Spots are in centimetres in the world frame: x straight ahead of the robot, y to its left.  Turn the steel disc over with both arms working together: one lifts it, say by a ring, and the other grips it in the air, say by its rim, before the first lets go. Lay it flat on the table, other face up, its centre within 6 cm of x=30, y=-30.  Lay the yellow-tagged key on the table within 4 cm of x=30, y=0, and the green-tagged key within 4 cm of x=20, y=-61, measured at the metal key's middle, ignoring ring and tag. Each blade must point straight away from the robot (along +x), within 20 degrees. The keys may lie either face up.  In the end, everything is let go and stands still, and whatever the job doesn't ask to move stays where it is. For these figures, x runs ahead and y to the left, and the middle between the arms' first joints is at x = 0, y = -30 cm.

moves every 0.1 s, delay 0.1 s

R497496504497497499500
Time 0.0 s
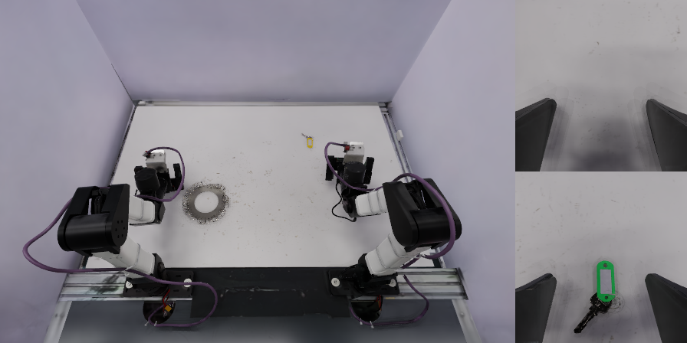C559 R583700377522536591597483483086 L416704373487543589599506511086

R494492507495494498500
R488485516490489496500
R484474526489484495500
R480472531487481494493
R479479528483479493493
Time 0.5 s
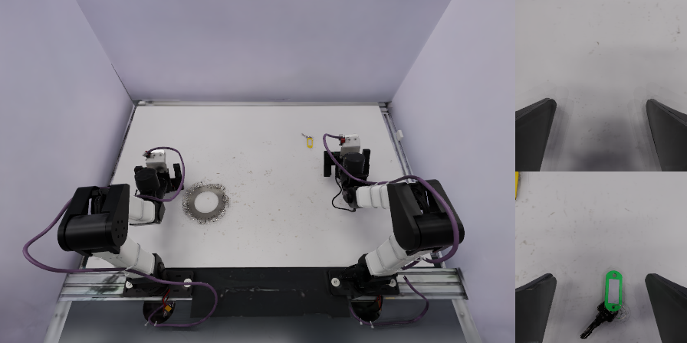C559 R579694385512543589598479497084 L416704373487543589599506511086

R478491523480477493487
R477499522478476493492
R475509522477476494485
R475513521477475495490
R474512522478475497483
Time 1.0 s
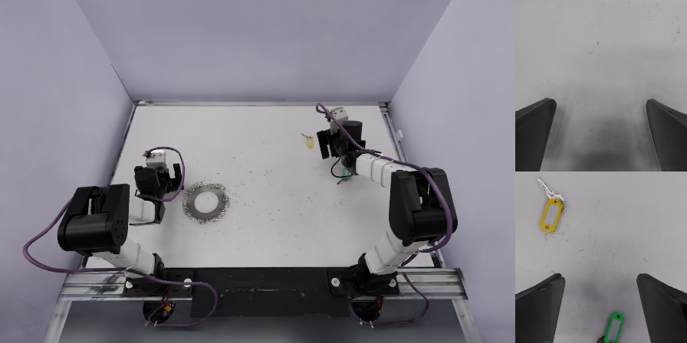C559 R570689399493559581593475526062 L416704373487543589599506511086

R473510522480474498489
R472510523481474499484
R472511522481474501491
R473513519482475502488
R475514514483477503493
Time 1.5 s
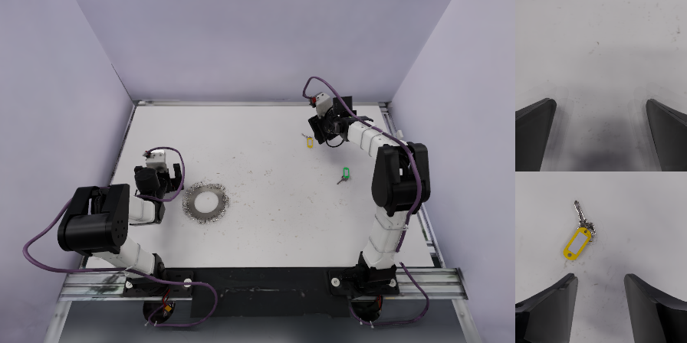C559 R561690413475571566583481552043 L416704373487543589599506511086

R479513507485479503495
R486510498488485502500
R488509496490487503500
R490507496491489503500
R490505503493490504500
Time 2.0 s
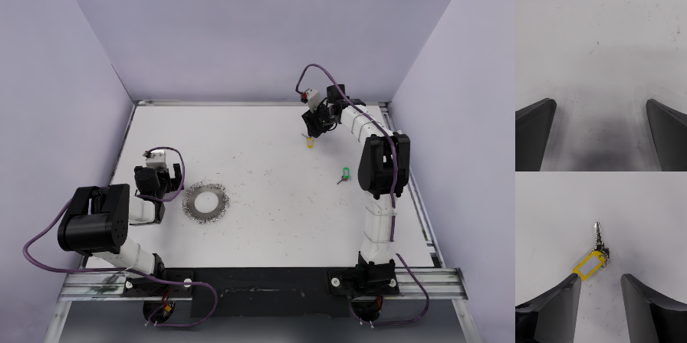C559 R555694419462578550572490569038 L416704373487543589599506511086

R491506503494491503500
R492506499494492503500
R494505499494493503500
R493504500494493503500
R493504501495493503500
